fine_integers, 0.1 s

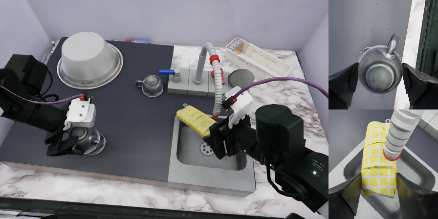R 249 -131 181, 68 53 -51, 61 -79 -1, 58. L 225 215 197, 1 -64 -77, -100 -4 1, 71. Camera 3 1 695, 52 1 -85, 1 -100 0
24854,-13108,18138,-23450,-7947,-13323,5760,22465,21458,19681,18589,-17813,6586,7114

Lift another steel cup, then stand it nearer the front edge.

24468,-13845,17467,-23359,-8444,-13036,1643,22463,21449,19687,18568,-17800,6604,3040
